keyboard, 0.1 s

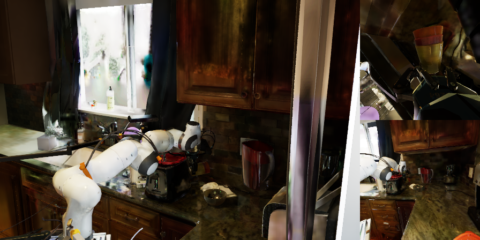R 76 744 1936, 1 94 34, 22 33 -92, 59. Camera 810, 0 22 98, 100 0 0

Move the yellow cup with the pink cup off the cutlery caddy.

> d11 r14 s8 i2 x40
